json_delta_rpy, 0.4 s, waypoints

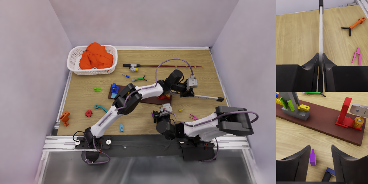R 171 -81 77, 95 24 -22, 25 -97 0, 43. L 270 -310 98, -15 -96 -24, -99 16 -1, 8. Camera -183 49 938, 49 -1 -87, -1 -100 1

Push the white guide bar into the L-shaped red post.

{"right": {"grip": 0.51}, "left": {"position": {"x": 1.4, "y": 2.3, "z": -4.3}, "rotation": {"roll": 0.5, "pitch": 0.2, "yaw": 0.6}, "grip": 0.00}}
